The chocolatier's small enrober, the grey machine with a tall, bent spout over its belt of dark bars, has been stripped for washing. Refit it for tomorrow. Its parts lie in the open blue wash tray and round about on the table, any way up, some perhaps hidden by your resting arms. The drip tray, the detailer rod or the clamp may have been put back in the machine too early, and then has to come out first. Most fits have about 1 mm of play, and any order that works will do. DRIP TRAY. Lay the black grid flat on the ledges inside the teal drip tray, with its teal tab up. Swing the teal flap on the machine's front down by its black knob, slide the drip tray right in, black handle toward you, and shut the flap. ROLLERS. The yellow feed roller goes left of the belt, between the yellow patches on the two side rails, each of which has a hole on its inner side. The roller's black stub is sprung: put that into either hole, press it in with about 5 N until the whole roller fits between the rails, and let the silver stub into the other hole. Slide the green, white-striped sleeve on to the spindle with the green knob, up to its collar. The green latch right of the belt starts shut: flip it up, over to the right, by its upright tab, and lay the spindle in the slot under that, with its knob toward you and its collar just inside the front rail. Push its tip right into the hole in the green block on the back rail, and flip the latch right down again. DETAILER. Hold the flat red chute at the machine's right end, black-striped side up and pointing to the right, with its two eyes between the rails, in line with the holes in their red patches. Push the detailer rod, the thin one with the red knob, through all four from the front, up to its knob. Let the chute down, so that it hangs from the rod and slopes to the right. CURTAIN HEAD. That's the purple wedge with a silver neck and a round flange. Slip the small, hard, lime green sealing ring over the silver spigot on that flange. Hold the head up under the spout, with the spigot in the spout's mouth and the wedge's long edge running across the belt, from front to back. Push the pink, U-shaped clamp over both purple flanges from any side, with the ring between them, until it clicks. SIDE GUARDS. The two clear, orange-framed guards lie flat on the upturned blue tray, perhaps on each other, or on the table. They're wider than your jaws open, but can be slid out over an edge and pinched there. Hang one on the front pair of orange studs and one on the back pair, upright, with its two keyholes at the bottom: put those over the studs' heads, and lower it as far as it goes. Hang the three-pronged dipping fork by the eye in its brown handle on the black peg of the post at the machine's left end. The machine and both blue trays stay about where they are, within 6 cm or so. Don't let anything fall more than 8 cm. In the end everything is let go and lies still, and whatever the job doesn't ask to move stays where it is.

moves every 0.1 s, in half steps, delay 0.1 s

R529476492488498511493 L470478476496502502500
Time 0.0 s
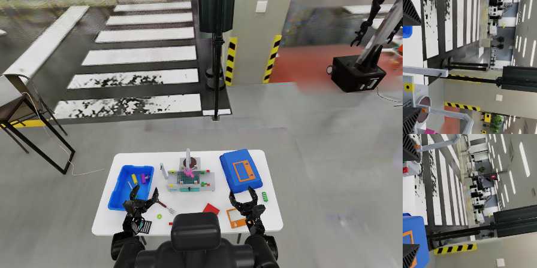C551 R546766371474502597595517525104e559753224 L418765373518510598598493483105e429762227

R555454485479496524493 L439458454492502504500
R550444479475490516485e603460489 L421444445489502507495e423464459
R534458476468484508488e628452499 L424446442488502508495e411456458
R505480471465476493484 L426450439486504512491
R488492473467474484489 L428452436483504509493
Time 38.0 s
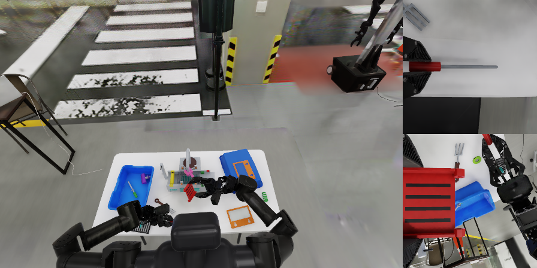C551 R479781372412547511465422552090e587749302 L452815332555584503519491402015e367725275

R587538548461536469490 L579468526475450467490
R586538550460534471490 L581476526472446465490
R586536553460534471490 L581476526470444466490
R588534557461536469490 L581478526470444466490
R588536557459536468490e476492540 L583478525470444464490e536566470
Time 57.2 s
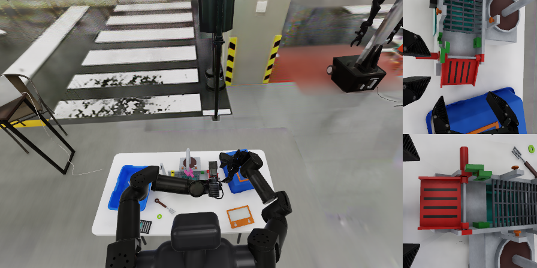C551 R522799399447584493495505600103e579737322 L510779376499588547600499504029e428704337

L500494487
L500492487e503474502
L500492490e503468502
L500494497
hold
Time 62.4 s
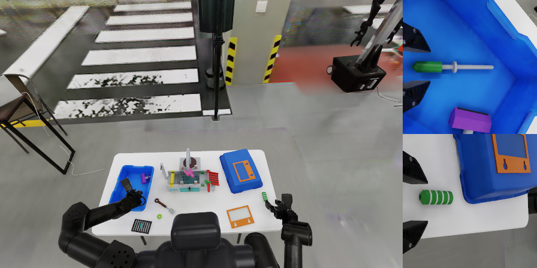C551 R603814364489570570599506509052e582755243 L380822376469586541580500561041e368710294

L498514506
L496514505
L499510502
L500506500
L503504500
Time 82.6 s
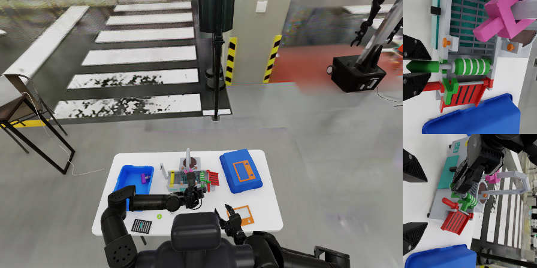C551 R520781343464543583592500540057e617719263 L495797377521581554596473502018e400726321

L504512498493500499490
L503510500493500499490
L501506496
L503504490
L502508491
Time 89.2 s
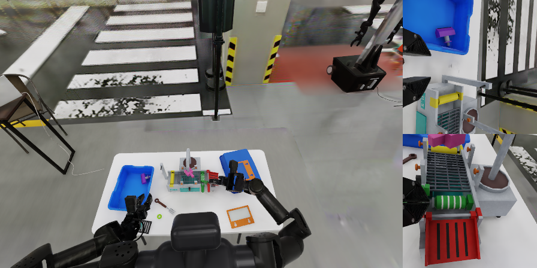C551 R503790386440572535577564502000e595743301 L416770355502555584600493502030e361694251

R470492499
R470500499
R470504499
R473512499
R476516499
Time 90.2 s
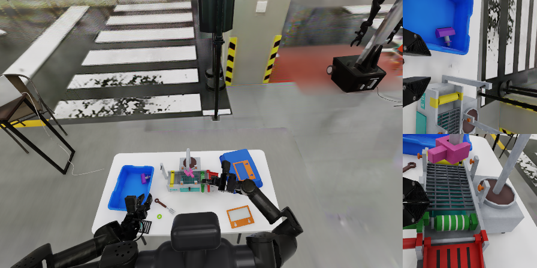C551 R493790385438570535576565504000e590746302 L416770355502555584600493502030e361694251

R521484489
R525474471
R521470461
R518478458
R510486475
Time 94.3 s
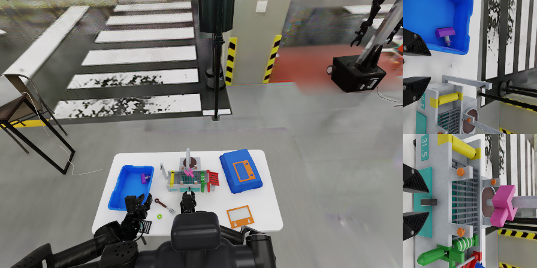C551 R473803373497550587600500504027e557766291 L416770355502555584600493502030e361694251

R502514530
R502508517
R499504514
R499506514
R499506517
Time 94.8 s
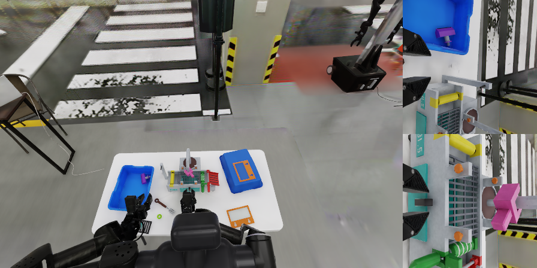C551 R473805379497550587600500503027e556765293 L416770355502555584600493502030e361694251

R499506514
R499506514
R499506514
R501504511
R499502507
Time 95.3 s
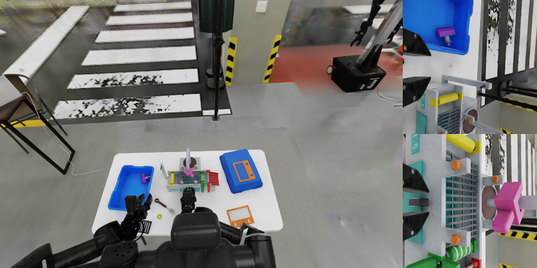C551 R473807381497550587600500503027e555765294 L416770355502555584600493502030e361694251

hold
R499498502500500500495
R499498502500500500495
R499498502500500500494
R500498500500500500494
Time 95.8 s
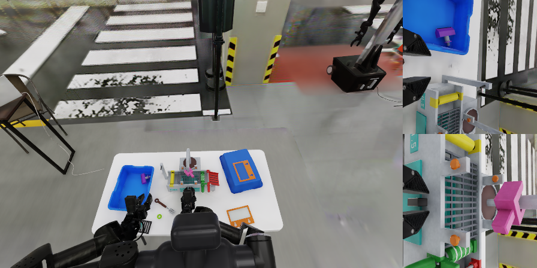C551 R473807382497550587600500503022e555765294 L416770355502555584600493502030e361694251

R500500500500500500494
R500500500500500500494
R500500500500500500494
R500500500500500500494
R500500500500500500495
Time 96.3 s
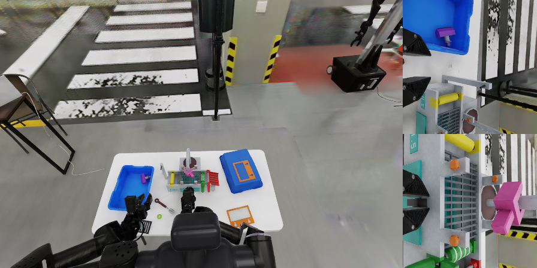C551 R473807382497550587600500503014e555765294 L416770355502555584600493502030e361694251

R500500500500500500495
R500500500500500500495
R500500500500500500495
R500500500500500500495
R500500500500500500507
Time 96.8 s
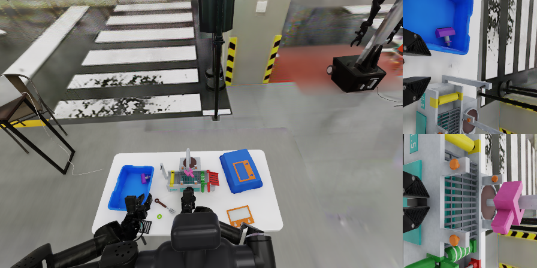C551 R473807382497550587600500503012e555765294 L416770355502555584600493502030e361694251

hold
hold
hold
R500504487
R501508473
R501514463
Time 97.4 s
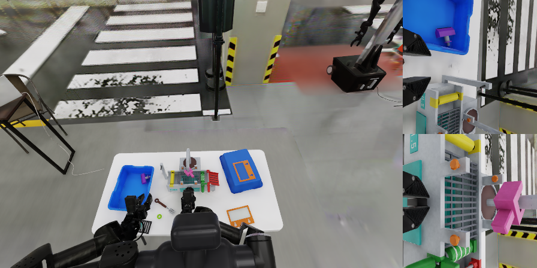C551 R473807379497549587600500503012e555765293 L416770355502555584600493502030e361694251

R501520463
R500524464
R500528464
R502534466
R500538467
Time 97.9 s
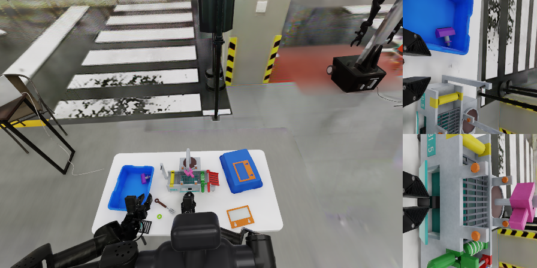C551 R473811373497548588600501503012e556766289 L416770355502555584600493502030e361694251

R500540472
R500542474
R502542478
R501542480
R501542483
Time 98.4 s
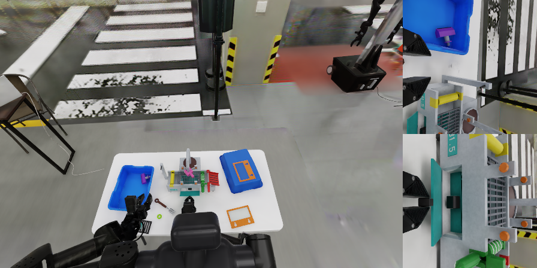C551 R473819369497549587600500503012e555767285 L416770355502555584600493502030e361694251

R501542486
R502528488497500500514
R500514490497500500510
R499504494500500500507
hold
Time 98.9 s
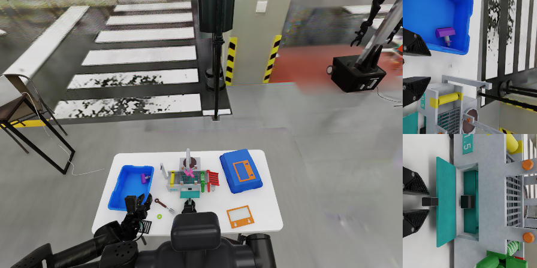C551 R473824367497549587600500503021e554768284 L416770355502555584600493502030e361694251

R498502496
hold
hold
R500478503
R499458507
R499452527
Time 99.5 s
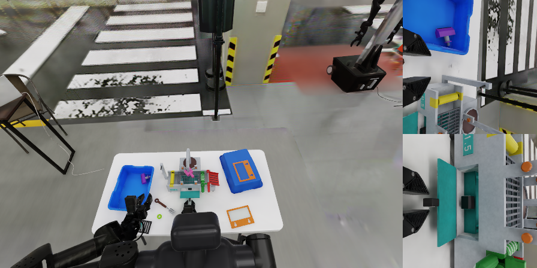C551 R473821366497550586600500503021e554768284 L416770355502555584600493502030e361694251

R499456543
R502486540
R503512528
R505500509
R505476491
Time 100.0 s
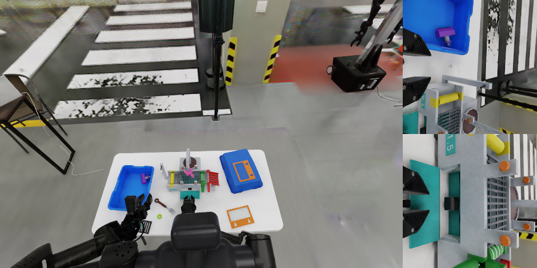C551 R473818372497550587600500503022e555767287 L416770355502555584600493502030e361694251

R500454474
R500446467
R498464480
R497488495
hold
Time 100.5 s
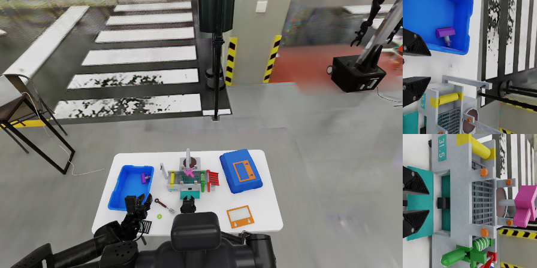C551 R473809368497549587600501503022e560766287 L416770355502555584600493502030e361696254

hold
R528488500 L522516507504500501500
R555474498499498502500 L543534514507500501500
R564466502 L558546510506500499500
R560464502499498502500 L555546511506500499506
R561464500499496502500e563484476 L558546513506502499506
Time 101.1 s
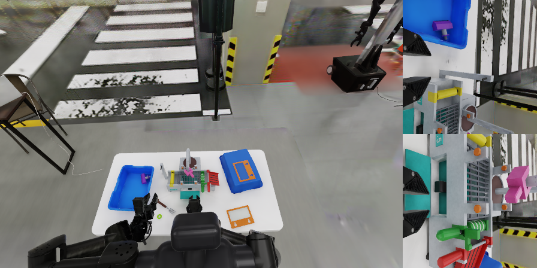C551 R485804367495551586600501505022e570763286 L426776359500549587600494503031e361706265

R562462503e559482470 L554546512506500502505
R564464500499498502500 L556544513507500501505
R563464501 L557544512507502501500
R562464503500498503500 L553544511506500502500
R561464500 L554544512506500502500
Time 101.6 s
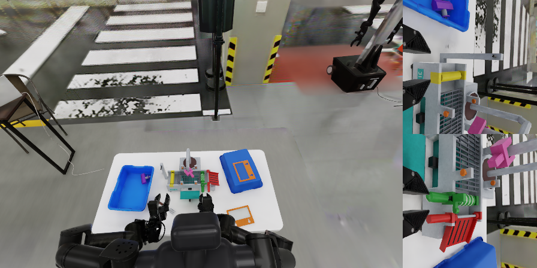C551 R502795367492552585600502508022e588755282 L441788363499542591600496503038e369725281

R566462501500498503500e560460479 L557544515507500501500e543570529
R560464502e557458479 L553542514507500501500e545566520
R563466501500498500500 L551544513507500501505
R563464501 L552542515509500502505
R562462503500498500500 L552540515507500501500
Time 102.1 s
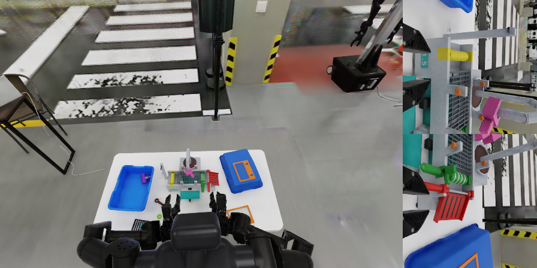C551 R517788367490552585599503509022e602743279 L453798367499536593600497502041e380739288

R561464500499498502500 L552540515507500501500
R564462502500498503500 L553540517509498502500e558558498
R561466500 L552542515508498503500e560558489
R561466500500498500500 L548544513506498502500
R561466500499496502500 L550542514507500501500
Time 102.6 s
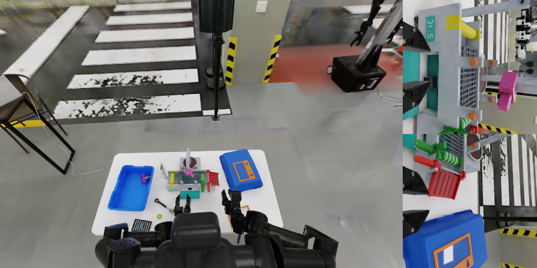C551 R535779367487553584599506512022e616719279 L468809371498528596600499503043e396753290

R557468502 L548538513507500501500
R534482499 L529526508
R525486497 L510510503e514514486
R528484500500498500500 Le500506484
R528486500 L496502499
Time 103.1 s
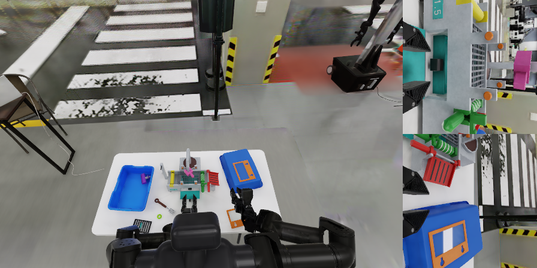C551 R544774367486553584599506513022e620700281 L474813373497526596600499503043e404759289

R522490497497498500500
R517492498e496450515
R514492498
R511494499
R511494499
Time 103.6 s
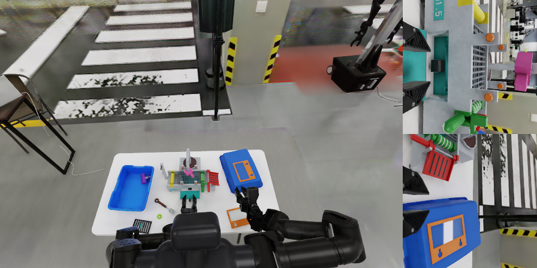C551 R548772367485554583599506514022e620687284 L473813373497526596600499503043e404759288

R513494500
R511494499 Le500504487
R506494499 Le500506487
hold
R499496502
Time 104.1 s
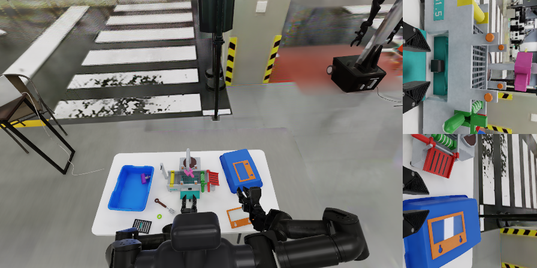C551 R550771367485554583599506514022e619683285 L473813373497526596600499503043e404759287

R499496502
R499496502
hold
hold
hold
hold
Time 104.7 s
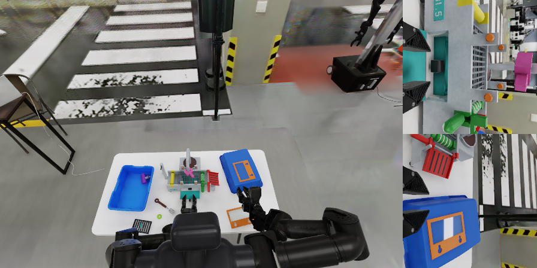C551 R550771367485554583599506514022e619683285 L473813373498526596600499503043e405760288

hold
L500506526
L498512547
L495508542
L497504533
L501506531
L498504532
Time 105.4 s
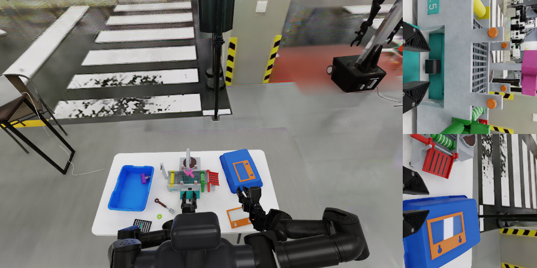C551 R550771367485554583599506514022e619683285 L473816382498526596600499502043e407760290

L499504527
L499504520
L499500517
L499500517
L499502517
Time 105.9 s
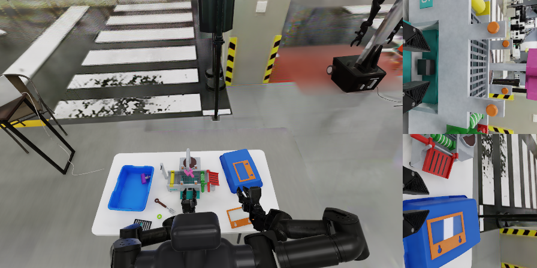C551 R550771367485554583599506514022e619683285 L472817386498526596600499503043e409760291

L502502517
L501500511
L501498506e503504492
Le502504491
L500502500500500500460
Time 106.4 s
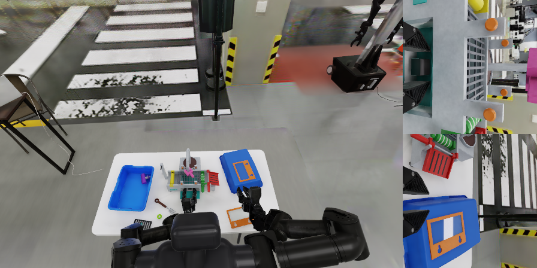C551 R550771367485554583599506514022e619683285 L472817389497526596600499503043e410760292

L503500500500500500460
L502498501500500500467
L502500501500500500478
L500500500500500500478
L500500500500500500478
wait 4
L500498487
L501498476
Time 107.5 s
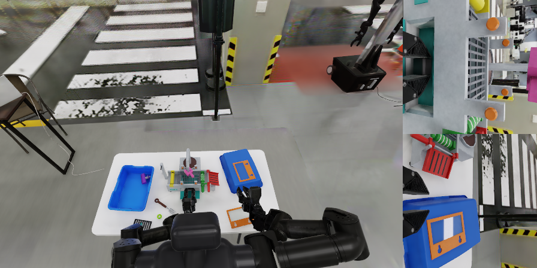C551 R550771367485554583599506514022e619683285 L473817387497526597600499503024e409761290

L502500456
L503500441
L504502434
L504502434
L503500438
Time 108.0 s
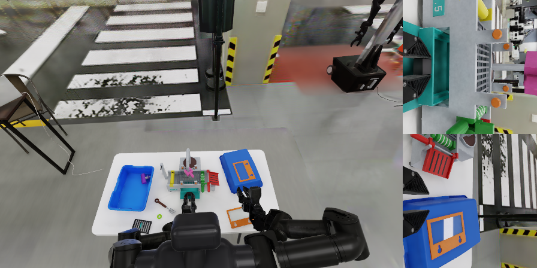C551 R550771367485554583599506514022e619683285 L473817373497526597600500503024e407761285

L504500447e490506464
L502500458e493508467
L501502476
L501500483
L499498482
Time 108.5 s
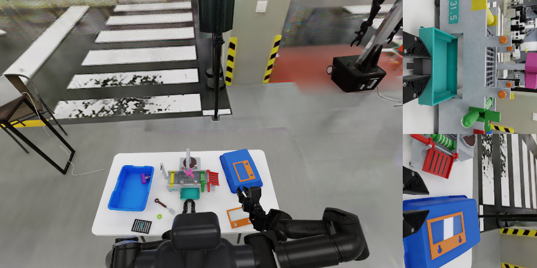C551 R550771367485554583599506514022e619683285 L473816366497526597600499503024e405762280

L500500477
L501500480
L501500483
L501500483
L501500483e499504479
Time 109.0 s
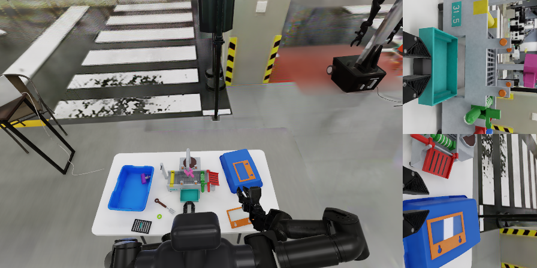C551 R550771367485554583599506514022e619683285 L473817361497526596600500503024e404762278

L501498486e500504477
L499502492
hold
hold
hold
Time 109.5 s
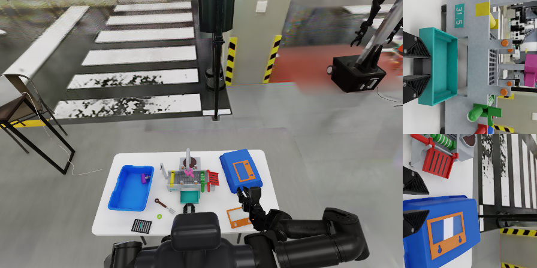C551 R550771367485554583599506514022e619683285 L473817360497526596600499503024e403762275

hold
L501470498
L500442497500502500490
L504448485501510498490
L505472471498518499490e456480481
L507508449496528502490e455478470
L504526440496530502490
